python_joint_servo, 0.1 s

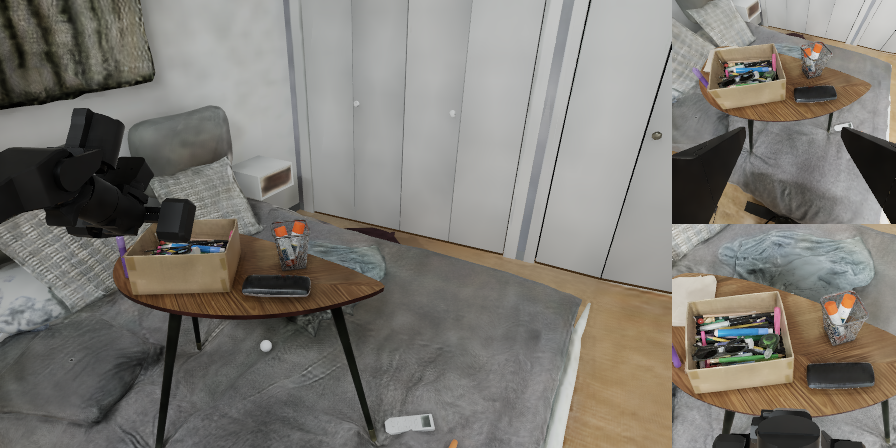R joints -1 70 74 -44 1 0, 353 -9 275, 76 -3 -64, -3 -100 1, 86. Camera -234 -383 572, 90 12 -42, 13 -99 -1
arm.servo_j([-0.013, 1.218, 1.287, -0.766, 0.019, 0.003])
arm.gripper.move(0.086)

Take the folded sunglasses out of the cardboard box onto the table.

arm.servo_j([-0.001, 1.244, 1.297, -0.755, 0.022, 0.051])
arm.gripper.move(0.081)
